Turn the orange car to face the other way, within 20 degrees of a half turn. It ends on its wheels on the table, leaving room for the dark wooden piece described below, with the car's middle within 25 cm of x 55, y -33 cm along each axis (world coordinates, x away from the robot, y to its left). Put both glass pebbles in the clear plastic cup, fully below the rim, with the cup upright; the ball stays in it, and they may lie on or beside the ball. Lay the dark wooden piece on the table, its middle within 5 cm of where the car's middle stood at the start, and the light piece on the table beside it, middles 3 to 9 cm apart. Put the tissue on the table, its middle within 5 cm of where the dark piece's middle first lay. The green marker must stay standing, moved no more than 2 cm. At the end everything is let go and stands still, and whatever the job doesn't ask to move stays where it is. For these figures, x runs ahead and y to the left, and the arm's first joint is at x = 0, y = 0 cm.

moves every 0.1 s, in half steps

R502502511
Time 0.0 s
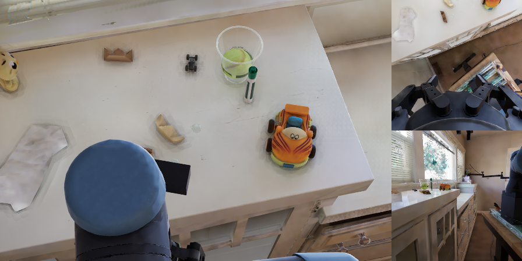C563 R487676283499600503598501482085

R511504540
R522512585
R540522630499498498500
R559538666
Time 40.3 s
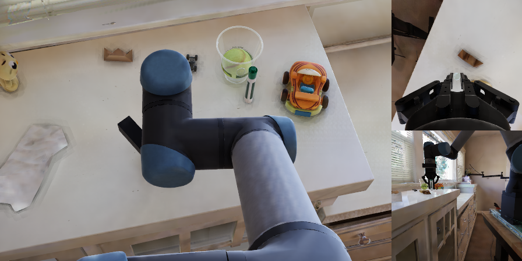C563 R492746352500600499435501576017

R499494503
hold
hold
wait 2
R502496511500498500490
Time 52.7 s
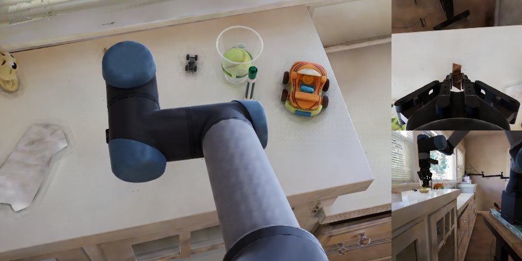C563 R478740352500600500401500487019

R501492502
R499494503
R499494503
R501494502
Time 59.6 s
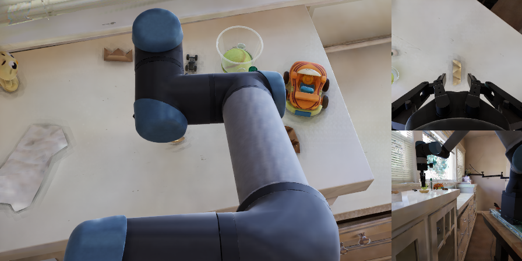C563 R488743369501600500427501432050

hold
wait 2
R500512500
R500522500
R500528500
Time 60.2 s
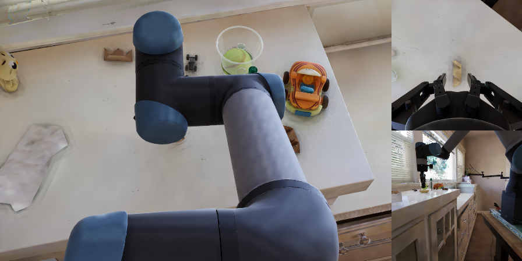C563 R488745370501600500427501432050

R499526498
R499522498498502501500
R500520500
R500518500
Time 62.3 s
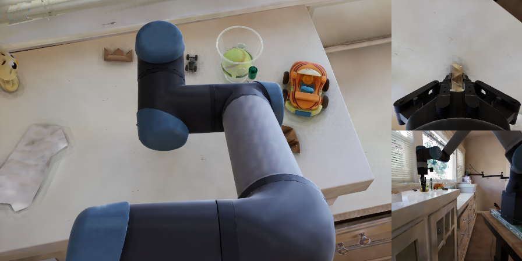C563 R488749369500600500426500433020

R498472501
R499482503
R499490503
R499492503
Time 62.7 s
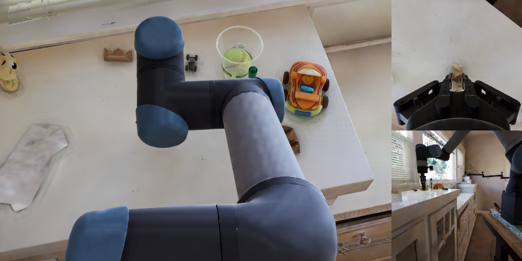C563 R488747369500600500426500433020

R499492503
R501494502
hold
hold
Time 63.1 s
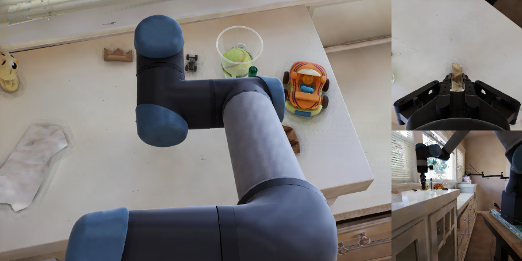C563 R488747369500600500426500433020

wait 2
R531500500500508500490
R607498495500526500490
R696498483500550500490
R747498464500564500490
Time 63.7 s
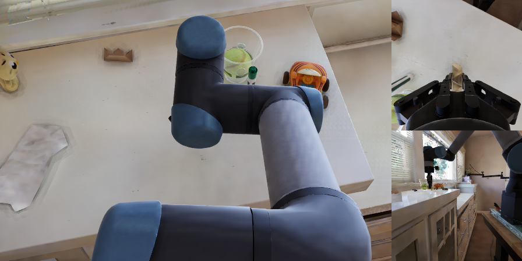C563 R511746368500600500414500448020

R734500449500564500490
R664500454500546500490
R578500474500522500490
R520502490
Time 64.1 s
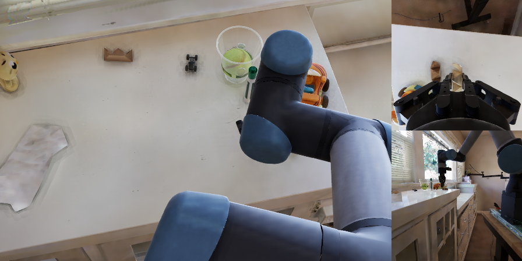C563 R537746362500600500404500472020

hold
hold
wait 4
R500510500
R500518500
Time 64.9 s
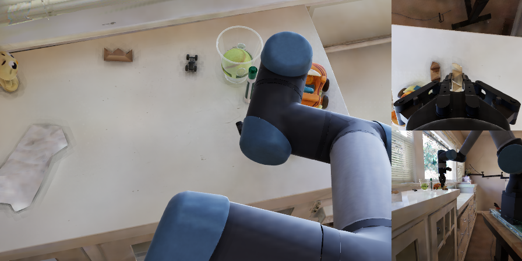C563 R537746361500600500404500471020

R500524500
R500522500
R499520498
R499520498
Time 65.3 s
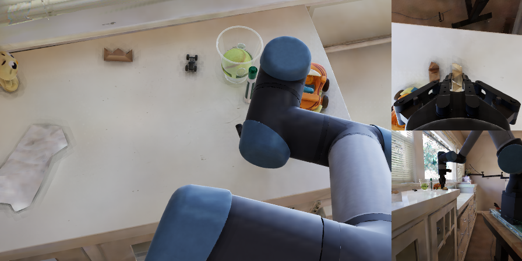C563 R537749361500600501404501471020

R499516498
R499512498
R499506498
R499506498
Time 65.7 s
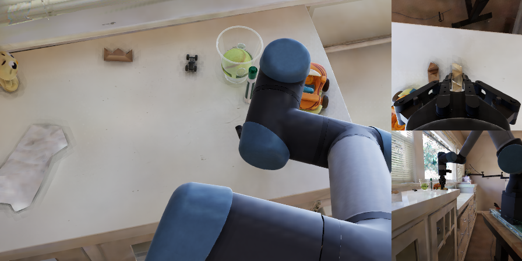C563 R537750361500600501404500471020

R499506498498500501518
R499506498498500501518
R500502500498500501518
R500500500500500500511
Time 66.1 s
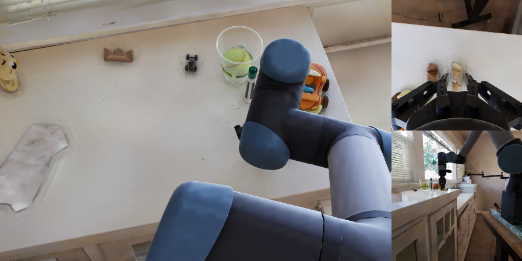C563 R537751361500600500404500471038

R500488500
R500476500
R500468500
R501468502500500500522
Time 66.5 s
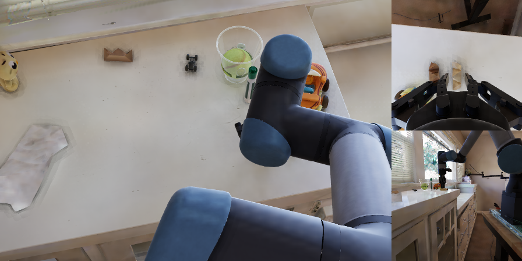C563 R537748361500600500404500471038

R501470502500500500522
R501478502500500500521
R501486502502500499509
R501492502
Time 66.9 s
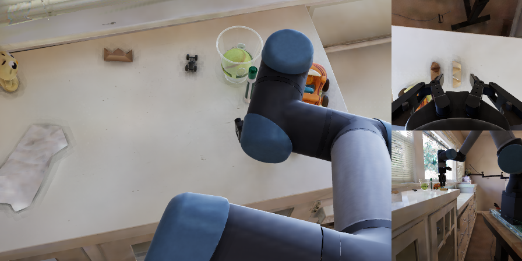C563 R537745361500600499404500471060

R501492502
R498494501
R498494501
R500496500
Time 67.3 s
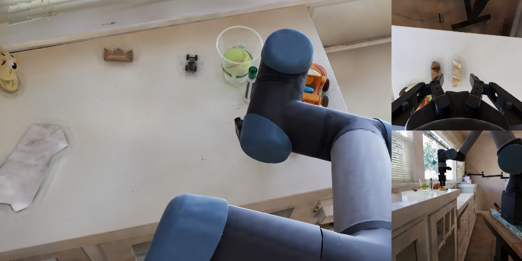C563 R537744361500600500404500472060

hold
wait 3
R497500502
R484498505500504500500
R466498509500508500500
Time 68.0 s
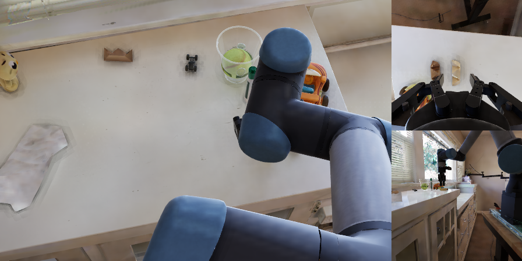C563 R536744362500600500404500473060

R446498512498512501500
R428498516498516501500
R413498518498520501500
R397498519500522500500
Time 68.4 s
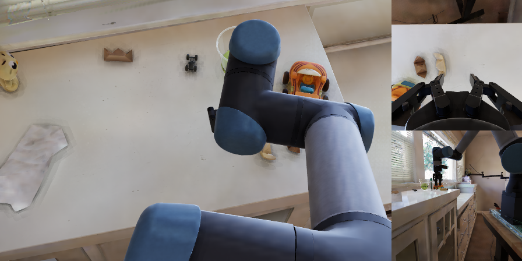C563 R523743364500600500401500483060

R383498515500524500500
R371498511500526500500
R363498506498528501500
R357498500498530501500
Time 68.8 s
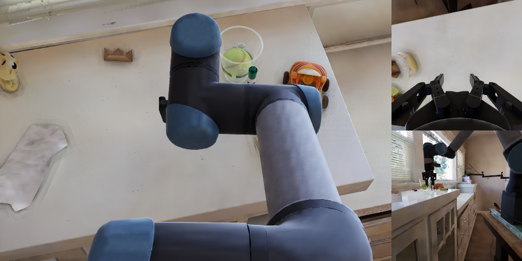C563 R499741366500600500400500500060

R351498495498532501500
R347498488500532500500
R348498481500530500500
R351498474500530500500
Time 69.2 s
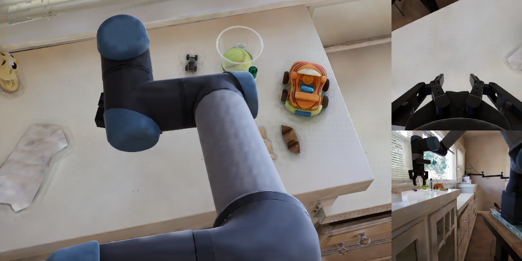C563 R472740364500600501402500519060

R356498468497530499500
R361500465497528499500
R370500460497526499500
R382500460500524500500
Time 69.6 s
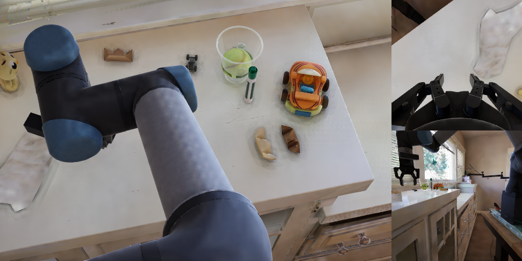C563 R448738357500600500407500536060

R396500460500522500500
R412502463500518500500
R428504467498514501500
R447504474498512501500
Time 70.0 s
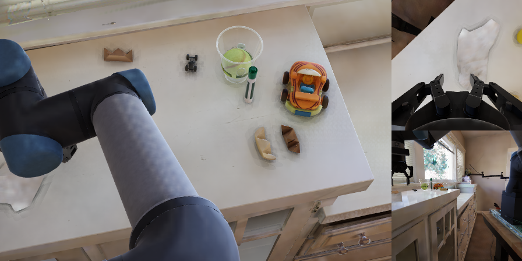C563 R432737351500600500411500546060

R467504485497508499500
R484506493
R495506499
R497508499
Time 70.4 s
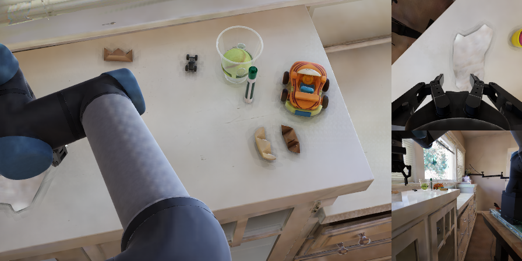C563 R429737350500600500413500549060

R497506499
R497506499
R500506500
R500504500
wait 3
R500514500
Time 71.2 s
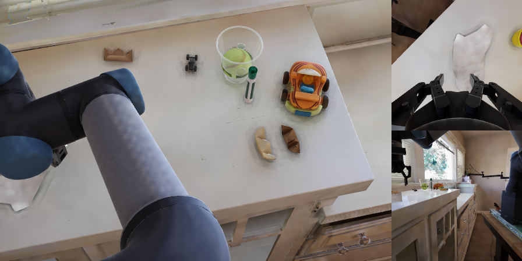C563 R429738350500600499413501549060

R500526500
R502534499
R502530499
R503528498
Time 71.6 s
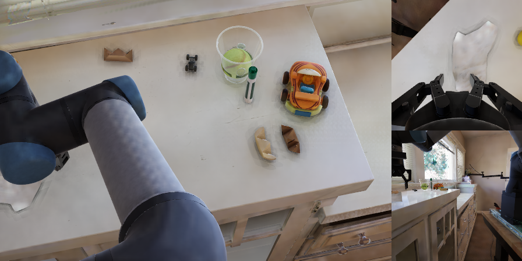C563 R429743350500600499413500549060

R502526499500498500500
R503524498
R502522499
R503518498
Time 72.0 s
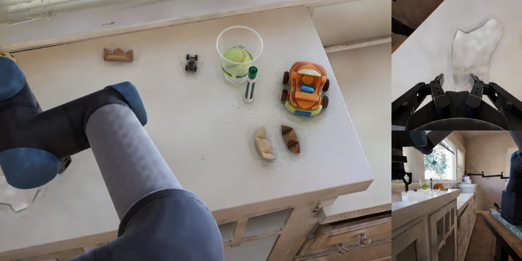C563 R429746350500600500412500548060

R502516499
R502514499
R502510499
R502506499
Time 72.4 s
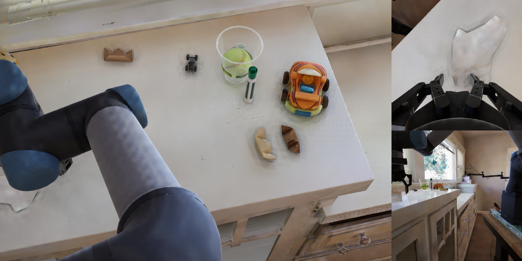C563 R429749350500600500412500548060

R503502498
R502502499
hold
hold
hold
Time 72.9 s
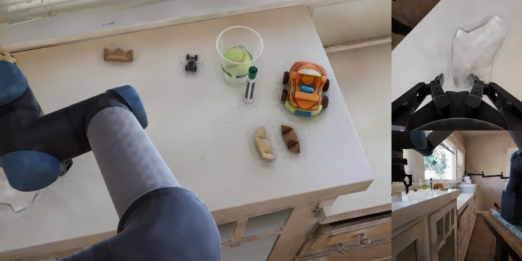C563 R430749349500600499412500548060

R502500499500500500460
R502500499500500500460
R500500500500500500460
R500498500500500500460
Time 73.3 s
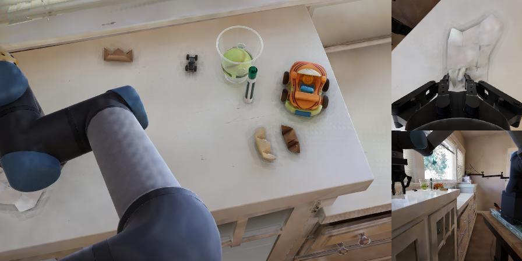C563 R430749349500600499412500548029

R500498500500500500470
R500500500500500500473
R500500500500500500473
R500498500500500500473
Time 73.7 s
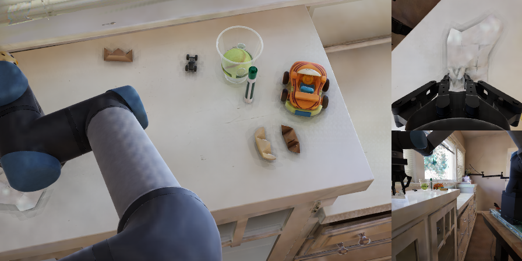C563 R430749349500600499412501548027

hold
hold
hold
hold
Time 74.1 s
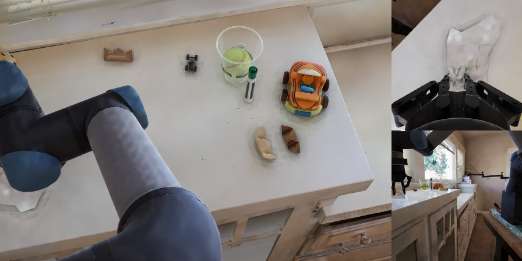C563 R430749349500600499412501548027

R500488500
R500476500
R500466500
R499468503
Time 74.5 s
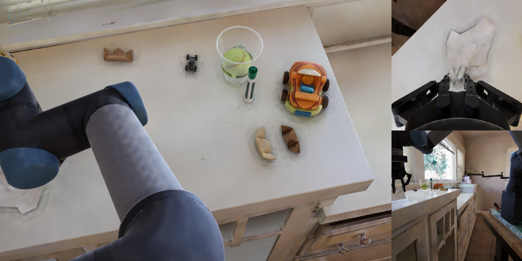C563 R430745349500600499412501548027

R499480503
R499490503
R499496503
R499496503
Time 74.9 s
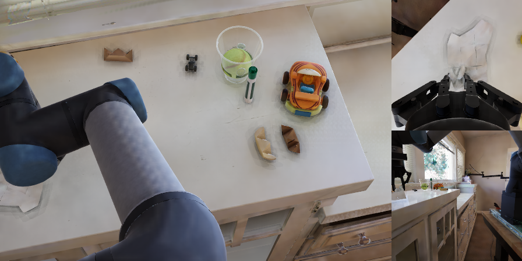C563 R430744349500600499412501548027

hold
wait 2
R537500510
R625498529
R733498540
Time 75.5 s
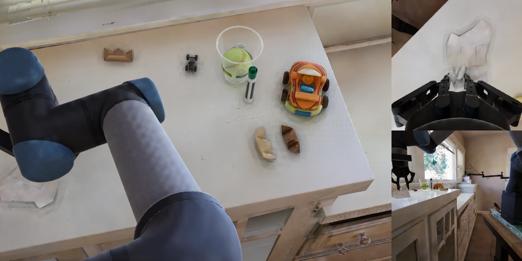C563 R443743353500600499412501548027

R797500529
R701502511
R666502492
R615502488
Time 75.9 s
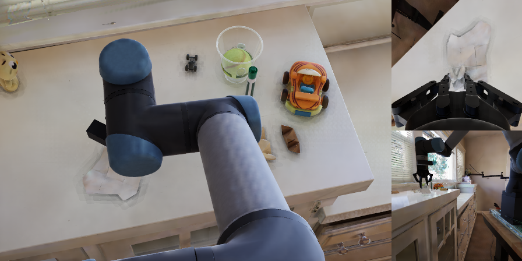C563 R481743355500600499412500548027

R596502488
R524502497
hold
hold
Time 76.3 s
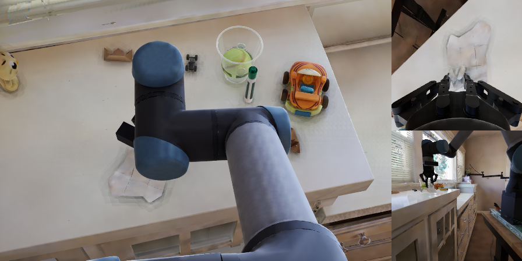C563 R489743354500600499412500548028

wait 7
R501512497
R501522497
R499524498
R500514500
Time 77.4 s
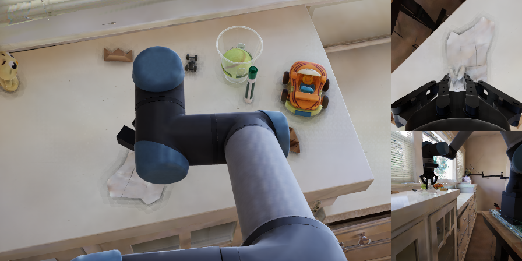C563 R489746354500600500412500548028

R500504500
R502500499500500500528
R500500500500500500528
R500500500500500500528
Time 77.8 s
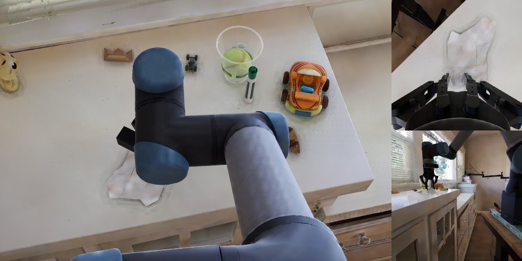C563 R489746354500600499412500548041

R501498502500500500521
R501498502500500500509
R501498502
R500486500
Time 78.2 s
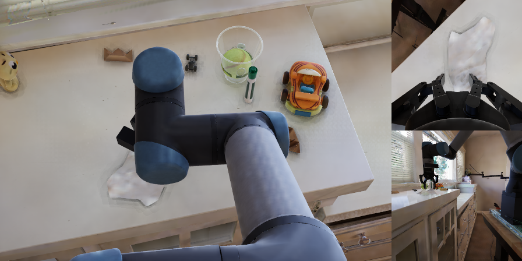C563 R489746354500600499412500548055

R500474500
R501464502
R501462502
R501466502
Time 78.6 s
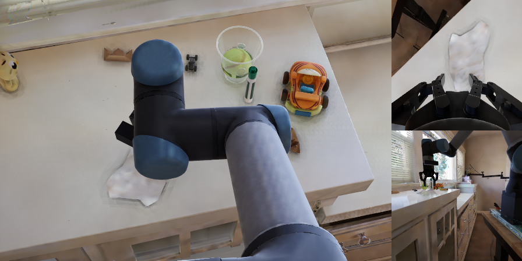C563 R489741353500600499412501548055

R501468502503500501530
R499470503503500501530
R499478503500500500529
R501488502500500500517
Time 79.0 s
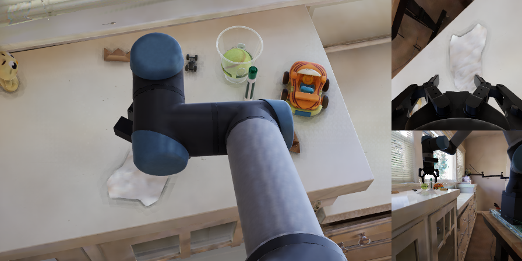C563 R489737354500600499412500548083

R501496502500500500505
hold
hold
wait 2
R503468489
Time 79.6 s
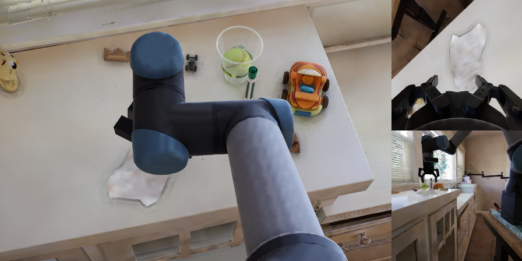C563 R489737353500600499412500548085

R513404457
R522352425
R521364424
R511428456
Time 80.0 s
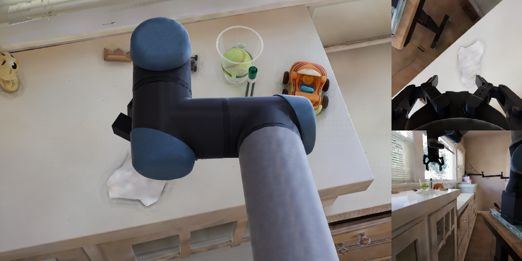C563 R492715343500600500412500548085

R503482486
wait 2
R501504497
R501504497
hold
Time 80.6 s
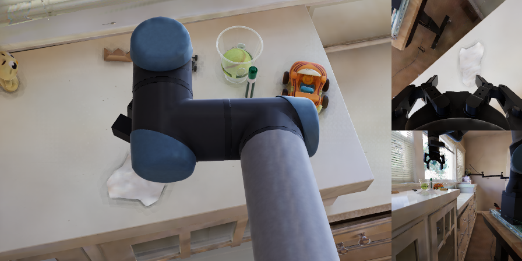C563 R492714342500600500412500548085

hold
hold
hold
hold
